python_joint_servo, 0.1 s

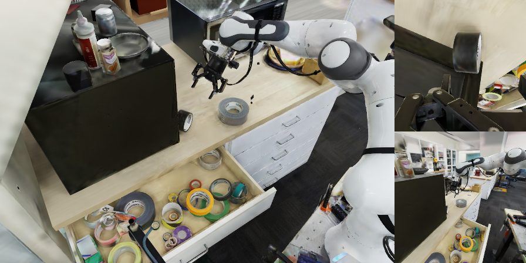R joints -47 61 45 -68 -3 113 -121, 730 -116 159, 8 58 -81, -97 -15 -21, 80. Camera 85 558 935, 48 -48 -74, -71 -71 0
arm.servo_j([-0.825, 1.073, 0.792, -1.194, -0.046, 1.980, -2.104])
arm.gripper.move(0.080)

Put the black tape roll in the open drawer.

arm.servo_j([-0.728, 1.190, 0.785, -0.949, -0.066, 1.833, -2.142])
arm.gripper.move(0.079)
